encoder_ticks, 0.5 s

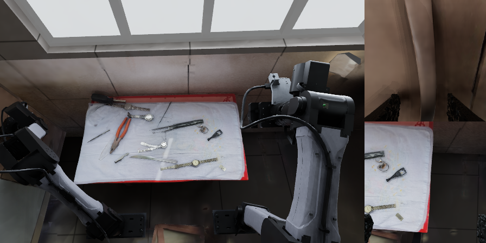R joints -13 78 98 -84 -7 -13, 280 -272 297, 44 2 -90, 1 -100 -1, 94. L joints 42 136 90 17 -44 70, 362 717 70, 0 93 -36, -2 -36 -93, 45. Camera 7 -25 821, 45 0 -89, -3 -100 -2
1903,2937,3159,1096,1973,1905,94,2530,3600,3073,2245,1545,2846,45

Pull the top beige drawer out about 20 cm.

1903,2937,3159,1096,1973,1905,94,2530,3598,3069,2247,1548,2847,0
